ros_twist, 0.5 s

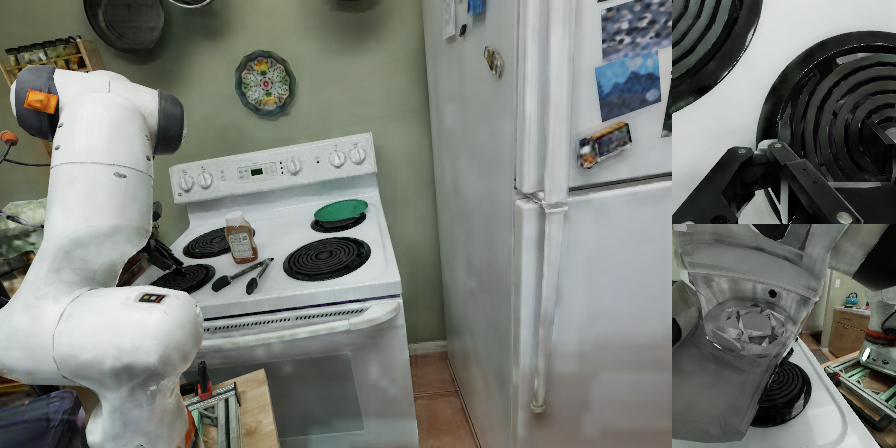R 607 24 24, 3 -51 -86, -99 -10 3, 57. Camera -426 -208 466, 90 -22 -38, -30 -94 -16

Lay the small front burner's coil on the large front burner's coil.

twist: {linear: {x: 0.000, y: 0.000, z: 0.000}, angular: {x: 0.01, y: 0.00, z: 0.00}}
gripper: {position: 0.057}
